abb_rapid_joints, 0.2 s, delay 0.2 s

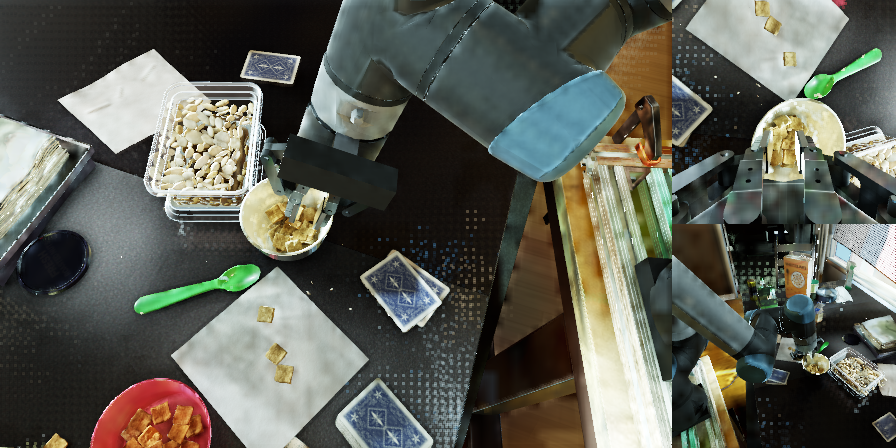R joints -215 -83 136 -153 -74 -118, 465 -77 105, 29 13 -95, 95 -12 27, 22. Camera 417 169 553, 3 -46 -89, -100 -7 0
MoveAbsJ [-214.7,-83.0,136.0,-152.8,-74.3,-117.6], vmax, fine, tool0;
g_MoveTo 21.9;

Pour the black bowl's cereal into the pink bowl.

MoveAbsJ [-219.2,-88.1,143.8,-159.7,-75.1,-134.9], vmax, fine, tool0;
g_MoveTo 22.1;
